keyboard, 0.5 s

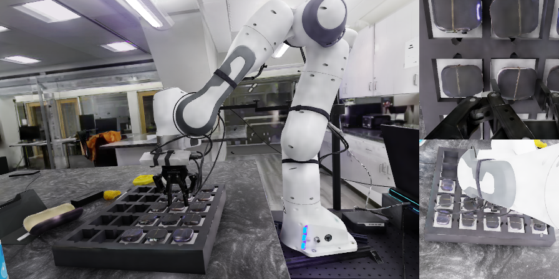R -121 279 685, 0 100 2, -98 -1 18, 44. Camera 349, -1 13 99, 100 8 0

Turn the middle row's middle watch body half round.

> x11
